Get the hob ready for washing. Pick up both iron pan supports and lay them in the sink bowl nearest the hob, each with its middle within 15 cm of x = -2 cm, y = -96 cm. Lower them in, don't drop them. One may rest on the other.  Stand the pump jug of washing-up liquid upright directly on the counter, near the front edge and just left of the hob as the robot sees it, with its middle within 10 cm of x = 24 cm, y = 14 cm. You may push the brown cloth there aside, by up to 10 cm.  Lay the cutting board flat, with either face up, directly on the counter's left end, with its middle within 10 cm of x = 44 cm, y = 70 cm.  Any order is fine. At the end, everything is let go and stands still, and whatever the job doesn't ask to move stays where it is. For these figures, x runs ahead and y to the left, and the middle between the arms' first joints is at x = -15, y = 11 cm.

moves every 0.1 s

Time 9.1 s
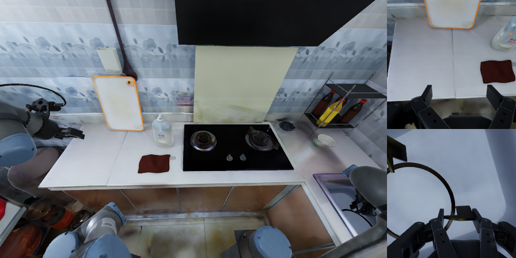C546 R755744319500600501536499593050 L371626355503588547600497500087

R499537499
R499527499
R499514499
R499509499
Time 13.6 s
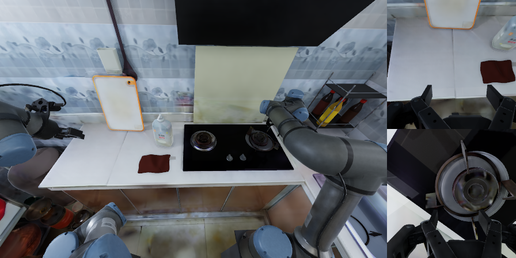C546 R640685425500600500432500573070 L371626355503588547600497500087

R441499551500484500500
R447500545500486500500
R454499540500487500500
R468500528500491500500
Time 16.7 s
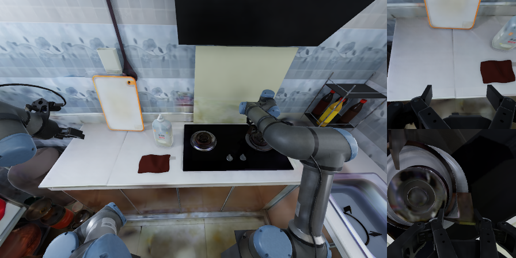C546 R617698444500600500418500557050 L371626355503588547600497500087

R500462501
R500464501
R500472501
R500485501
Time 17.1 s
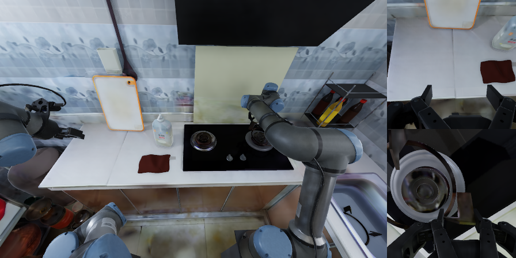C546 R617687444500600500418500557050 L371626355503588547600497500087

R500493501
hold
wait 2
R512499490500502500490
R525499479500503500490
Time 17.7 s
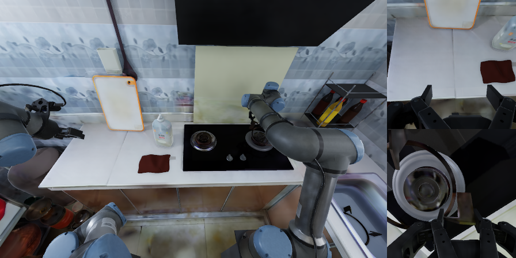C546 R619686443500600500418500558050 L371626355503588547600497500087

R543500463500505500490
R551500456500505500490
R558501450500507500490
R559500449500507500490
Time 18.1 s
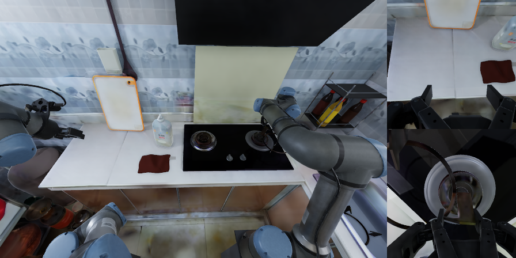C546 R637686426500600500423500564050 L371626355503588547600497500087

R561501448500507500490
R561500447500507500490
R561500447500507500490
R560500447500507500490
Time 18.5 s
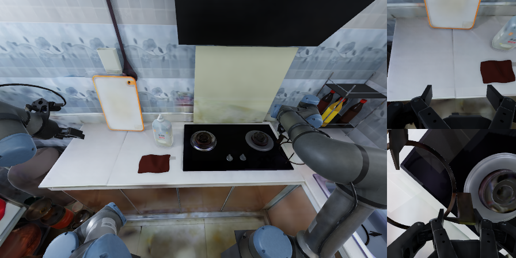C546 R658686407500600500429500570050 L371626355503588547600497500087

R560501447500506500490
R559502447500506500490
R559504446500506500490
R558506445500505500490
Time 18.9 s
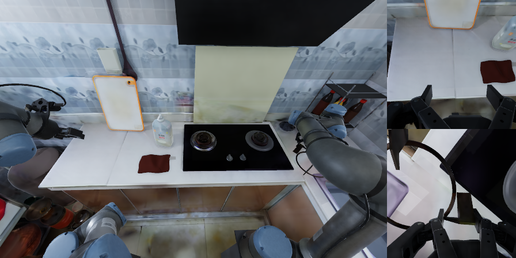C546 R679686387500600500434500575050 L371626355503588547600497500087

R557508444500504500490
R556508444500504500490
R556509444500504500490
R556509443500504500490
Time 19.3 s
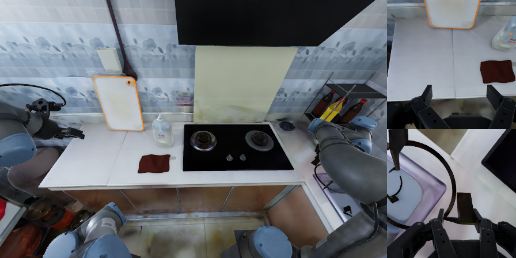C546 R699689366500600500438500578050 L371626355503588547600497500087

R556511443499504500490
R556510443500504500490
R557510445500504500490
R557510444500504500490
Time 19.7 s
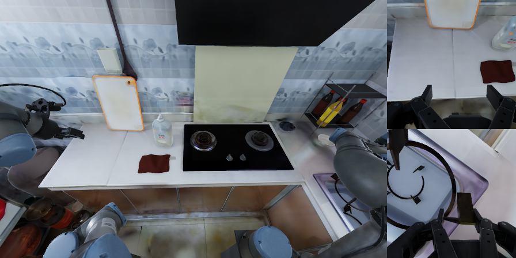C546 R719692345500600500442500581050 L371626355503588547600497500087

R556511446500504501490
R555512445500503500490
R546522454500503500490
R538532462
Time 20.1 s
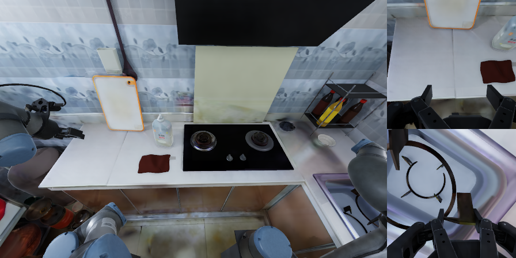C546 R736698327500600500445500584050 L371626355503588547600497500087

R523552477
R515563486
R504573495
R502572496
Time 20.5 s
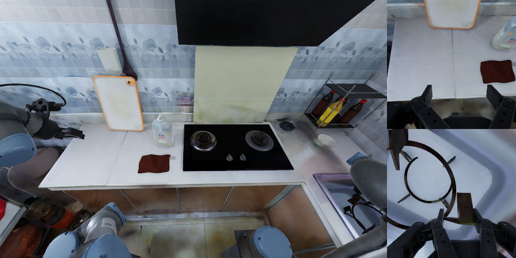C546 R741720322500600500445500584050 L371626355503588547600497500087

R499564498
R500554498
R500537498
R500527498
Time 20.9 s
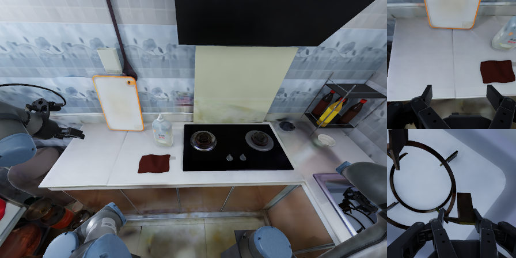C546 R741737322500600500445500584050 L371626355503588547600497500087

R499514498
R499510498
R499505499500501501521
R500504499500501501521
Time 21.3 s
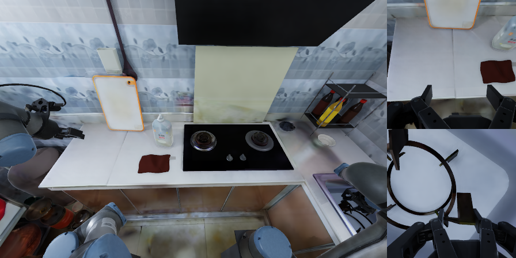C546 R741740322500600500446500584053 L371626355503588547600497500087

R500503499500501501521
R500502499500500500515
R500502499
R500502499
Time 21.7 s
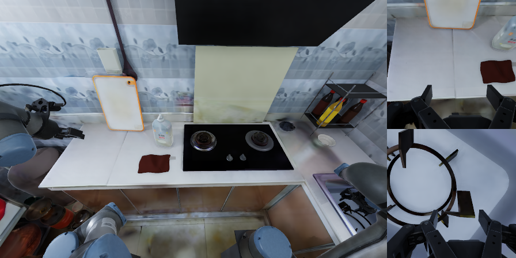C546 R741740322500600500446500584071 L371626355503588547600497500087

R499502499
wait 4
R500490500
R500480500
R501462500
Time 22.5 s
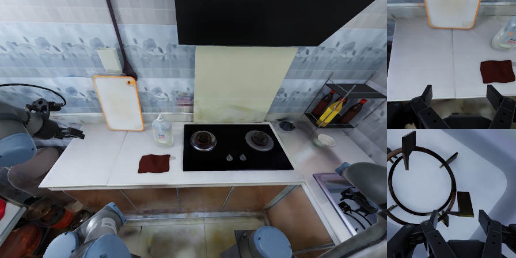C546 R741737321499600500446500584071 L371626355503588547600497500087

R502452501
R502439501
R501434501
R501437501
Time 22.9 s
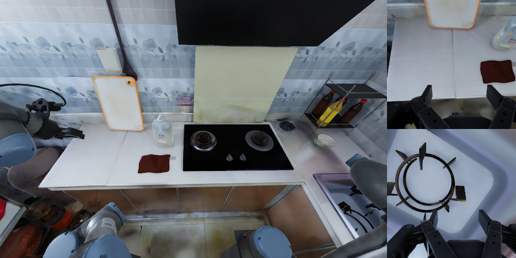C546 R741716322499600500446500584071 L371626355503588547600497500087

R501445501
R501462501
R501472501
R501487500
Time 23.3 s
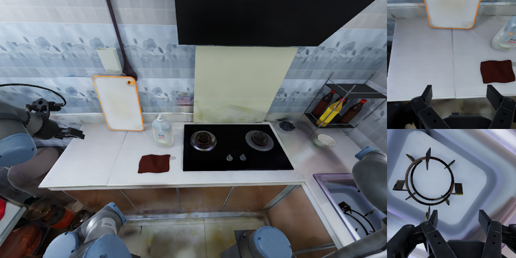C546 R741704322499600500446500584071 L371626355503588547600497500087

R501492501
R501497501
R501497501
R501497501
R500497501
R500498500
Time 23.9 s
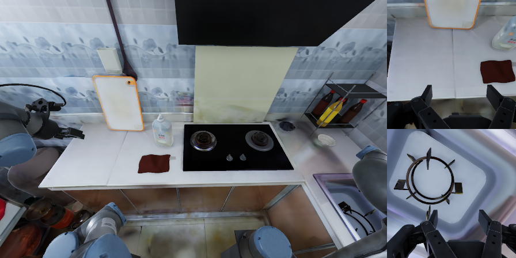C546 R741703322500600500446500584071 L371626355503588547600497500087

hold
hold
hold
L513504507504499501500
L526507515507498501500
